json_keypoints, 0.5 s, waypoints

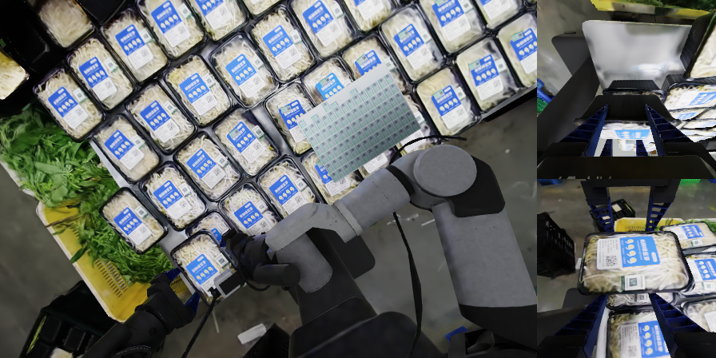R 241 130 147, -2 69 -72, 100 2 0, 72. L 246 252 141, 1 -33 -94, 100 3 0, 70. Camera 428 -110 828, -10 7 -99, -54 -84 0
{"right": {"points": [243.6, 46.7, 233.3, 195.5, 128.6, 146.7, 287.5, 130.7, 146.5]}, "left": {"points": [245.5, 292.0, 253.9, 291.4, 253.6, 140.6, 201.6, 250.7, 140.9]}}

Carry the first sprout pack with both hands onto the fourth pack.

{"right": {"points": [255.5, -25.8, 238.4, 206.8, 53.6, 149.9, 298.5, 56.7, 149.8]}, "left": {"points": [256.7, 207.3, 255.9, 302.3, 166.5, 143.4, 212.8, 164.2, 143.5]}}
